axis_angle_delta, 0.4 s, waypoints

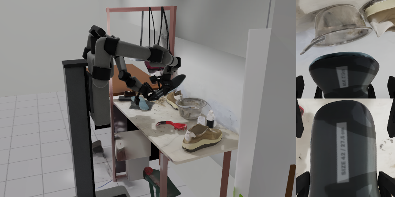R 419 53 211, -12 22 -97, 1 98 22, 71. L 366 59 192, 85 11 -51, 1 97 23, 89. Camera -363 -1632 837, 35 87 -34, 93 -37 0

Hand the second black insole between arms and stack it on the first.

right position: 0.0 0.0 0.0; gripper: 6.5
left position: 0.9 0.3 -1.6; rotation: -0.58 0.77 -0.27 0.6; gripper: 9.0
